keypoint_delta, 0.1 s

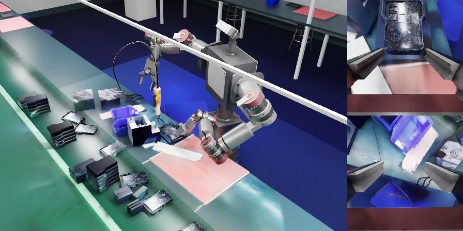R -195 1123 1990, -30 94 -13, -84 -20 50, 82. L 24 1304 1655, -32 82 47, 83 0 56, 83. Camera 1320, 0 56 83, 100 0 0

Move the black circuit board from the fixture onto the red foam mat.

R501500498500500500500500500 L498491501497499499504500503
